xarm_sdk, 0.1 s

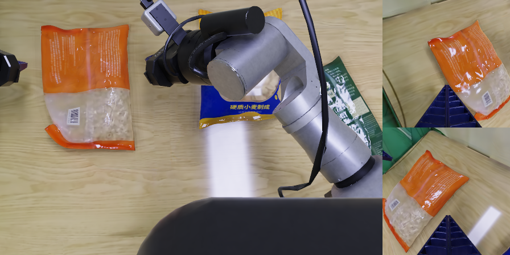R 439 100 90, 31 63 -72, 72 -64 -25, 3. L 427 336 101, 36 -33 -87, -39 -90 18, 2. Camera 142 22 870, 20 0 -98, -1 -100 0
right.set_servo_cartesian([438.7, 99.7, 90.4, -160.8, -40.7, 35.5])
right.set_gripper_position(25)
left.set_servo_cartesian([427.0, 336.3, 101.1, 168.4, -27.1, -18.0])
left.set_gripper_position(19)

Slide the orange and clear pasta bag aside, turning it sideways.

right.set_servo_cartesian([434.4, 123.8, 78.9, -161.1, -41.8, 37.6])
right.set_gripper_position(22)
left.set_servo_cartesian([417.4, 360.1, 82.2, 168.7, -26.9, -17.5])
left.set_gripper_position(28)
